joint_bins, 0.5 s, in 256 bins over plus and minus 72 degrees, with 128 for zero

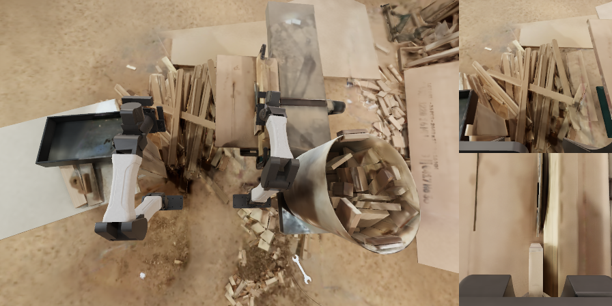R joints -6 105 83 -45 -2 -4, 394 -263 93, 41 0 -91, -2 -100 -1, 13. L joints -1 74 72 -42 0 -1, 340 222 222, 73 -1 -68, 0 -100 1, 73. Camera 51 -23 972, 20 -9 -97, -2 -100 9

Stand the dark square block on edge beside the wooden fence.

128 128 128 128 128 128 141 128 128 128 128 128 128 251
